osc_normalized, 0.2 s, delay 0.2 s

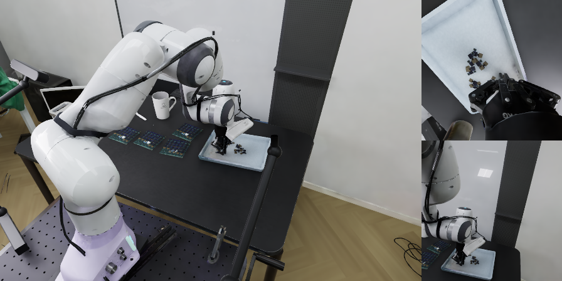R 610 -109 24, 0 0 -100, -93 36 0, 10. Camera -285 -437 862, 71 31 -63, 39 -92 -1

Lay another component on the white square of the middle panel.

[-0.056, 0.208, 0.021, -0.002, 0.003, -0.239, 0.99]
